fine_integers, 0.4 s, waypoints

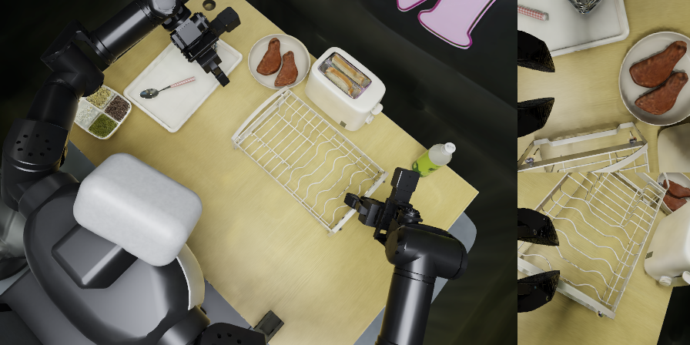R 494 -233 178, 25 44 -86, 54 -80 -25, 33. L 504 302 149, 19 -16 -97, -18 -97 13, 33. Camera 150 -194 1228, 19 19 -96, 69 -72 0
49407,-23331,17833,-26233,-7143,-5163,3291,50355,30168,14876,29677,-2529,3038,3262

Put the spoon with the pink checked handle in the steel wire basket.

44799,-20782,16956,-23281,-13222,-5673,3330,46745,40413,10799,30221,-5080,2431,3286
